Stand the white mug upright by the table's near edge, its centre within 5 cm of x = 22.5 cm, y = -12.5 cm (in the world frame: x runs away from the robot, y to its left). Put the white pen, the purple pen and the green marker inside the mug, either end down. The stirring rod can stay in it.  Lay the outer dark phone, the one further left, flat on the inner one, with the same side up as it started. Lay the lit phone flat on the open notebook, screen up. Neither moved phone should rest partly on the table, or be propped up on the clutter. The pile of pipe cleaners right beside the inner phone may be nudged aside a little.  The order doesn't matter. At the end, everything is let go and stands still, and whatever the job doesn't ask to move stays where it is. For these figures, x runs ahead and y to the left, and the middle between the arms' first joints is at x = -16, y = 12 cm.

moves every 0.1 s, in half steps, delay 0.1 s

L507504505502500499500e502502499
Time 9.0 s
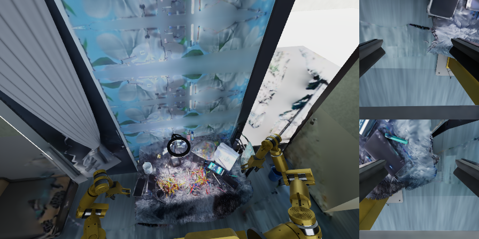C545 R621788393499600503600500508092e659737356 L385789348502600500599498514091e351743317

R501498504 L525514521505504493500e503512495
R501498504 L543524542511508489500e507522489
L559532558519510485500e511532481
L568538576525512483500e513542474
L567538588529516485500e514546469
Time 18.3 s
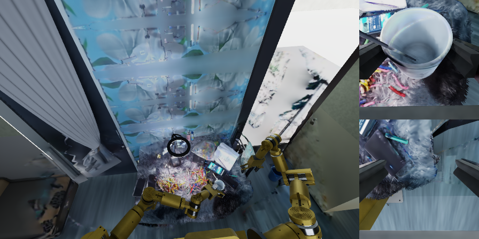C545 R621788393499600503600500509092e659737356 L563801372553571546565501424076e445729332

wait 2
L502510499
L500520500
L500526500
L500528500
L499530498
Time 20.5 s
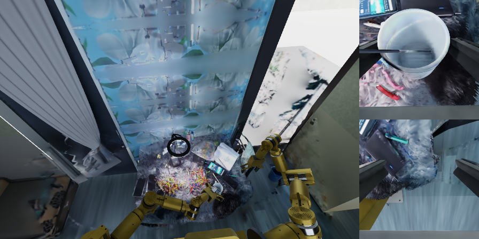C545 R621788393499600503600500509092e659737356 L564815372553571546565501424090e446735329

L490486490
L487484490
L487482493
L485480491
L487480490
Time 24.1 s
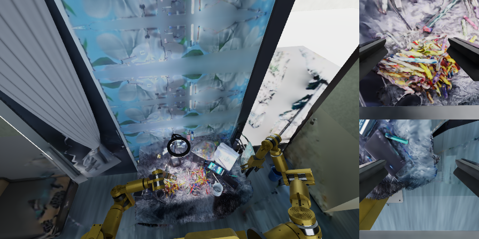C545 R621788393499600503600500509092e659737356 L457808395507594533595504469085e393739339

L269524440462474507500e392518458
L307510430466478502500e405512458
L347502432473484498500e422508460
L392498448482490499500e444504468
L436498467489494499500e467502480
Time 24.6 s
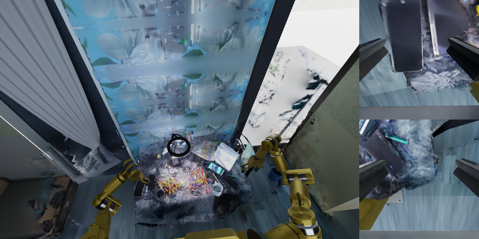C545 R621788393499600503600500509092e659737356 L406811379499600504599501486085e369743330

L476500489e487500493
L495502497
L500500500
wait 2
L500510500
L500520500
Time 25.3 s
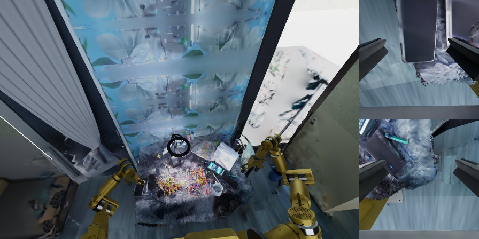C545 R621788393499600503600500509092e659737356 L401811376500600500599500488085e365744327

L502526499
L502528499
L500528497
L499528498
L499528498
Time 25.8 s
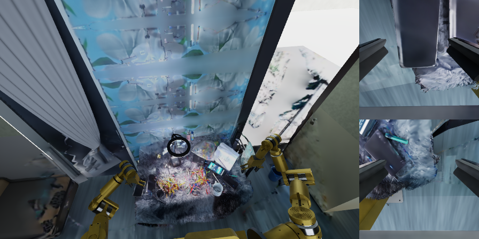C545 R621788393499600503600500509092e659737356 L401818377500600500599500488085e365746325

L500528497
L500528497
L502530499
L500518497
L500516497
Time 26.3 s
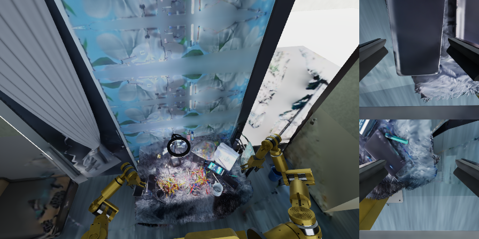C545 R621788393499600503600500509092e659737356 L401825377500600500599500488085e365749324

L500520500
L499516498
L499514498
L500516500
L500510497498500501494
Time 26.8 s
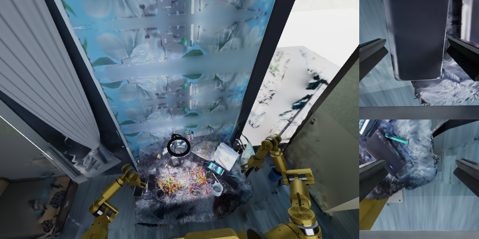C545 R621788393499600503600500509092e659737356 L401829377500600500599500488085e365750323

L500502497500500500494
L501500502500500500488
L500500500500500500488
L501500502500500500494
L500500500500500500494
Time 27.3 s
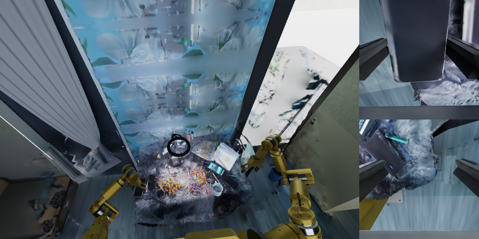C545 R621788393499600503600500509092e659737356 L401830376500600500599500488079e365750322

L500492500500500500494
L500484500500500500504
L501480502
L501478502
L500476503
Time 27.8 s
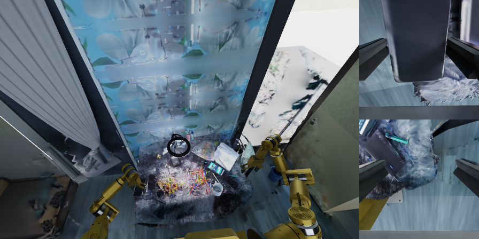C545 R621788393499600503600500509092e659737356 L401827376499600499599500487079e365750323

L500474503
L501478504
L501480504
L501488502
L501496502
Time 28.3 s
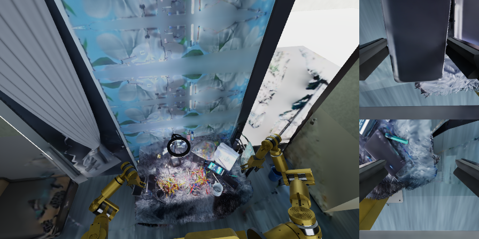C545 R621788393499600503600500509092e659737356 L401822376499600499599500487079e366748325

hold
hold
L530500512500494500500e524502514
L596502531500480500500e581502541
L649498540500472500500e624498557
L634492531502480499500e609494544
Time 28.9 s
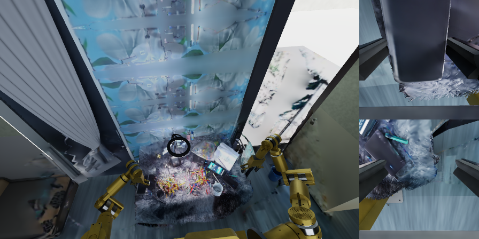C545 R621788393499600503600500509092e659737356 L413822380499600499600501500079e373748329

L570492514e553496519
L520496502
hold
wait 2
L500510500
L500518500
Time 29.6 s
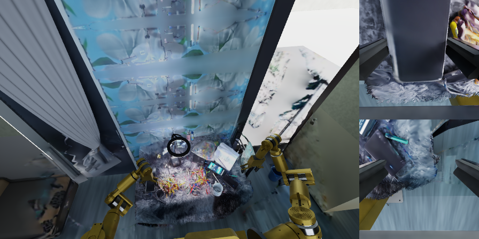C545 R621788393499600503600500509092e659737356 L426821383500600500600500505079e386748334

L499522498
L499524498
L499520498
L500516497
L500508497500500500514
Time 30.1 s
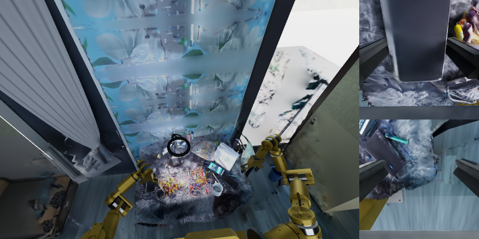C545 R621788393499600503600500509092e659737356 L425826383500600500600500506079e386749333

L499504498500500500509
L500502500500500500507
hold
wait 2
L499492498
L500482500
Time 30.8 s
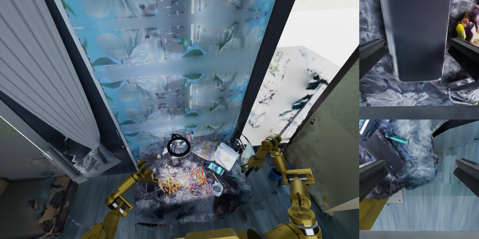C545 R621788393499600503600500509092e659737356 L425826383500600500600500506088e386749332

L501476502
L501472502
L500472503
L501472504
L502474503
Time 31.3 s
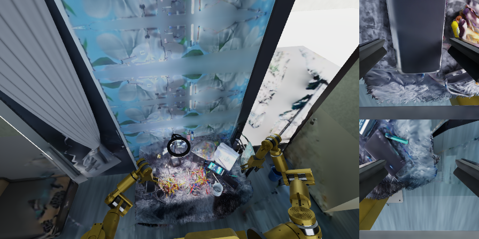C545 R621788393499600503600500509092e659737356 L425821382499600500600501505088e386747334

L501474502
L501476502
L501476502
L501486502
L501496502
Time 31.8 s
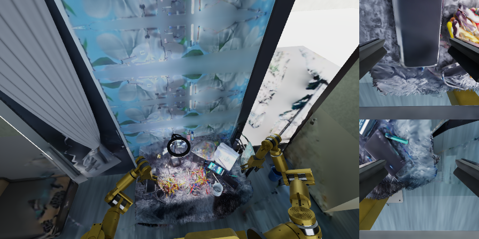C545 R621788393499600503600500509092e659737356 L425815383499600500600501505088e386745335

hold
hold
R500500500500538500500
R499500498500576503500
R494500499501584504500e494506499
R497502500501584504500e502500499
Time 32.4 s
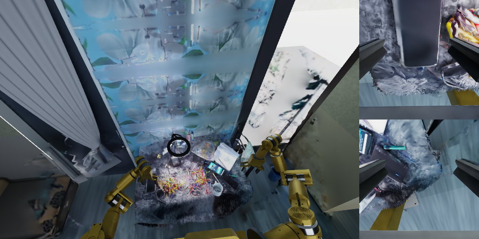C545 R621788393500600504595502470092e656739356 L425815383499600500600501506088e386745335

R502498499500582503500
R500500500498584504500
R494502499499582506500
R496502498500584503500e494504499
R494500499500546503500e507494499
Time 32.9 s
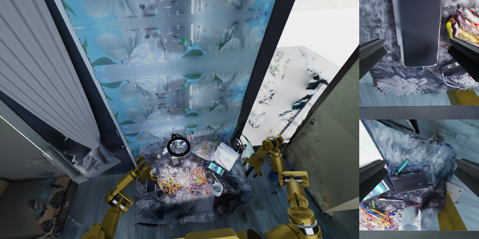C545 R621788392500600503542503409092e653742356 L425815383499600500600501506088e386745335

R502500499500506500500
hold
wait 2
R488514507499508506500e496512495
R459548522499530518500e488542482
R436588532496554531500e479574463
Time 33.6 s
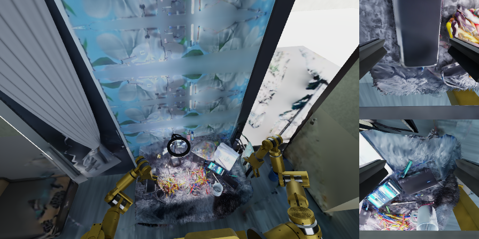C545 R619790395496600505525505403092e653743355 L425815383499600500600501506088e386745335

R438612531492566535500e476590447
R458612521488564530500e480584442
R479578506491544517500e488556456
R492536496495518507500e495526478
R499510496
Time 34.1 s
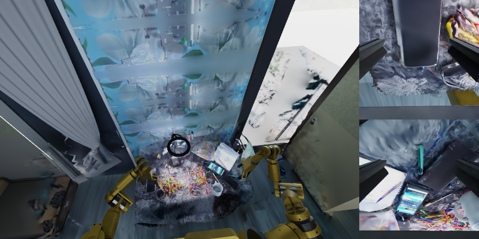C545 R608813401476597506476500403092e649760345 L425815383499600500600501506088e386745335

hold
hold
hold
R500508500500500500460
R500518500500500500460
R499524498500500500460
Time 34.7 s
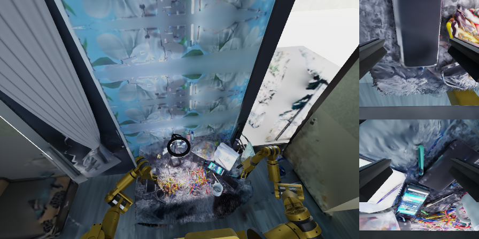C545 R608814402475597507475500403072e649761344 L425815383499600500600501506088e386745335

R496526498500500500462
R498528497498500501479
R499528498498500501492
R499526498
R500526497
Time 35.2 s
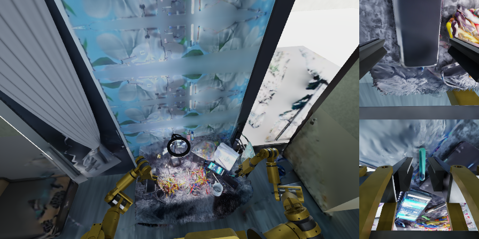C545 R607820402475597507475500403023e649763341 L425815383499600500600501506088e386745335

R500522497
R500516497
R499508498500500500477
R500504500500500500477
R500502500500500500488
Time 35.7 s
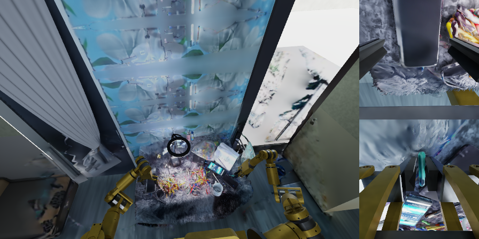C545 R607824402475597507475500403010e648764340 L425815383499600500600501506088e386745335

R499500498500500500494
R502500499500500500494
R502500499500500500494
R500492500
R500484500
R503478500
R504476499
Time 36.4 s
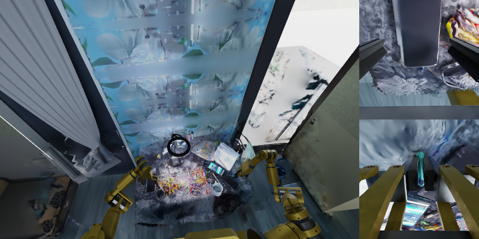C545 R607823401475597506475499403007e649764340 L425815383499600500600501506088e386745335

R506478501
R507476502
R506476501
R503474500
R501474502
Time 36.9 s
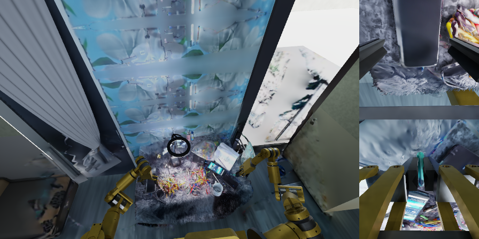C545 R609817400475597506475499403007e649762342 L425815383499600500600501506088e386745335

R501474504
R500476503
R501480502
R501488502512456496494
R500496503523412494494
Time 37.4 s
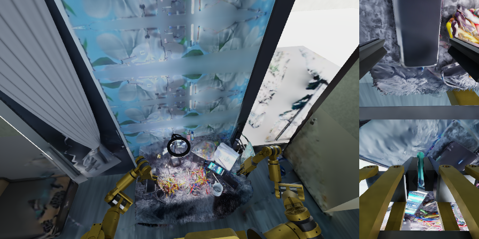C545 R609812400475597506482501402007e650759344 L425815383499600500600501506088e386745335

R506498501527402492494
R509500498525404490494
R507500499527402492494
R507498502525402493494
R508500501524404491494
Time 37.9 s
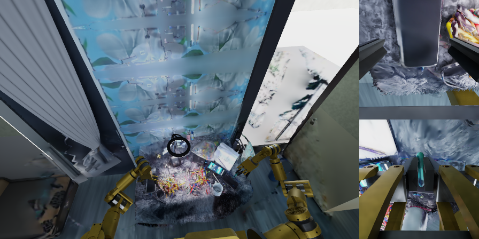C545 R608811401474596507569523432007e660753344 L425815383499600500600501506088e386745335

R506498501527404492494
R506498501527402492494
R507500499524404491494
R503498500515448496494
R503500500503492500494
